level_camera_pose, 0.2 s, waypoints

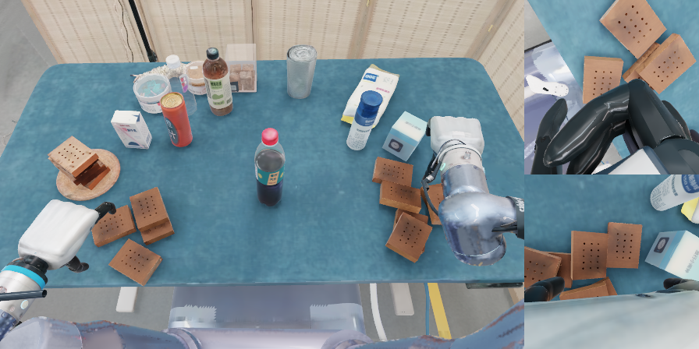R 334 562 399, -12 98 18, 25 -15 96, 98, tips -15 74 135, -21 158 137, -27 79 86, -39 82 70, -56 79 65. L -314 580 234, 17 97 16, 34 -21 92, 94, tips 13 76 133, 26 158 138, 30 80 88, 41 82 68, 57 79 64. Camera 712, -1 84 54, 100 2 0
R583640350488598518525485596098t500500500i500500500m500500500r500500500l500500500 L421645308517597516534479592094t500500500i500500500m500500500r500500500l500500500

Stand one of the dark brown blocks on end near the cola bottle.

R576650360504600501545497589090t500502499i500497501 L430654306501600509543492590088t500503498i500497501
